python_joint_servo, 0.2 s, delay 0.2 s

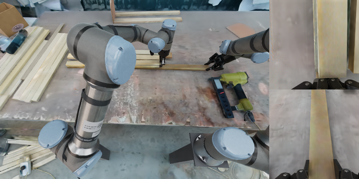R joints -105 -123 -102 -57 128 -109, 551 -468 24, 0 65 -76, 100 0 0, 45. L joints -122 -131 -77 -62 90 -122, 546 -135 41, 0 0 -100, 100 -1 0, 1. Camera -109 -1 757, 52 5 -85, 5 -100 -3
right.servo_j([-1.837, -2.148, -1.782, -0.997, 2.242, -1.910])
right.gripper.move(0.045)
left.servo_j([-2.125, -2.279, -1.352, -1.080, 1.568, -2.122])
left.gripper.move(0.001)

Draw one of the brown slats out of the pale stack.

right.servo_j([-1.892, -2.187, -1.701, -1.087, 2.227, -1.987])
right.gripper.move(0.005)
left.gripper.move(0.000)
